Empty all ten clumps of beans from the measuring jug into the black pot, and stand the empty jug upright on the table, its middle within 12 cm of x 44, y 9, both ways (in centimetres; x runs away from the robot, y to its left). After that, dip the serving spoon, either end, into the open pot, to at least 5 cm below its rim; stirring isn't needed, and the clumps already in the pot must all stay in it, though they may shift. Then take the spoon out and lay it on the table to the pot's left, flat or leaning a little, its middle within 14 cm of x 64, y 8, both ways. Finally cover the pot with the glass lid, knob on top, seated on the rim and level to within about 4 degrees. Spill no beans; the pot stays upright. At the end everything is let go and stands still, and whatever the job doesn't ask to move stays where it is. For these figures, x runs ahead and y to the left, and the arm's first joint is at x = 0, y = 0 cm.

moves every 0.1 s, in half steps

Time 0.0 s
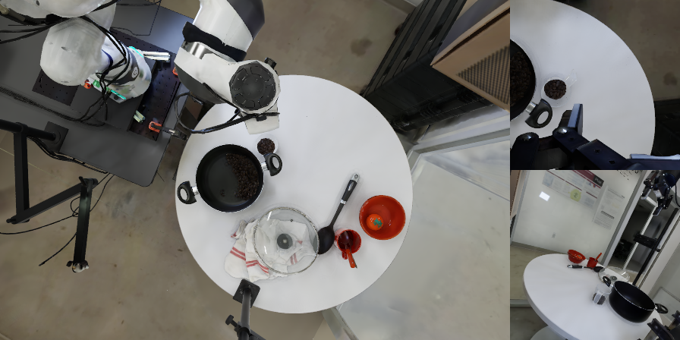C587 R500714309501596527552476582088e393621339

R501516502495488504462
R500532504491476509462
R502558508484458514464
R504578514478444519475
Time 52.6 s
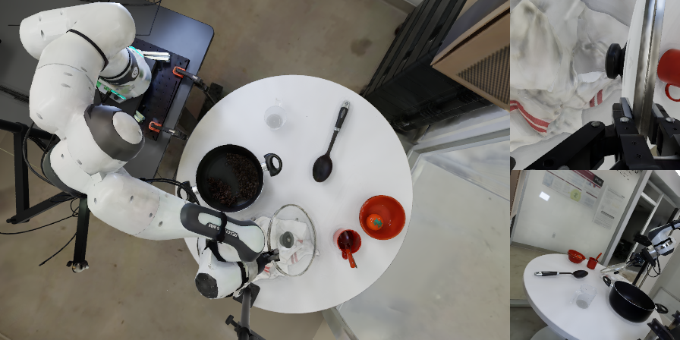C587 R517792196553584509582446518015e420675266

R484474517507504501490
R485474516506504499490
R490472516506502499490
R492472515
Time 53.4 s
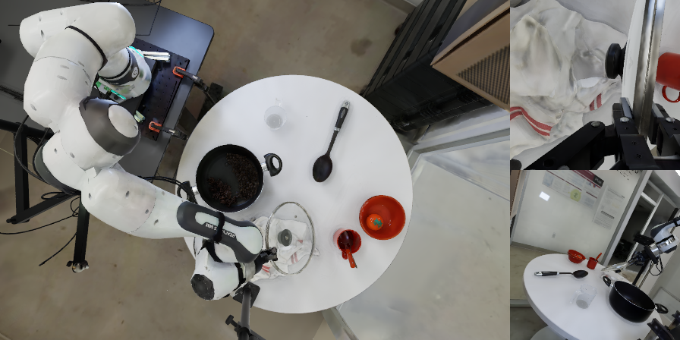C587 R515788198553584510583446515015e419670268

R499508498
R501508497
R504506494
R506504495
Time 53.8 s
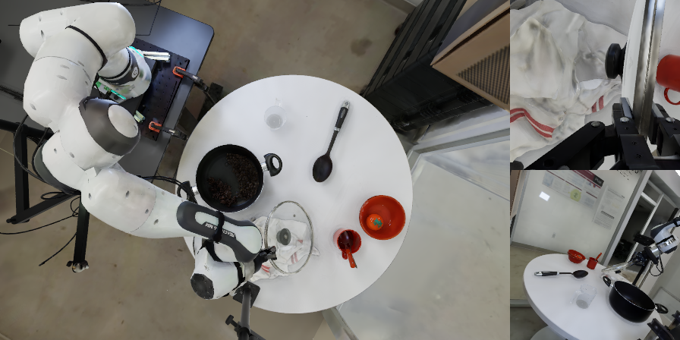C587 R514788199552585511583447515015e419670268

R506502495
R506502495
R506502495
R506502495
R507470501495494509490
R508438507494488520490
R507392523488478541490
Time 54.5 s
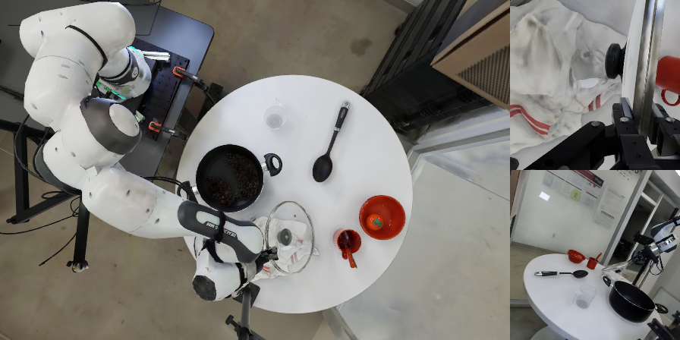C587 R516786199550586512584449519015e421668270

R501352539482470560490
R492330562473466570490
R480322576469466574490
R465338594463466577490
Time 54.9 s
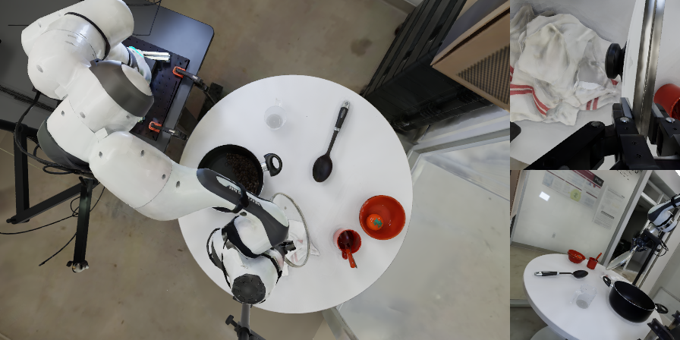C587 R519764208520597510588478541015e430655282

R447358603457466578490
R436392612452466576490
R428418618448464573490
R424446625444464569490
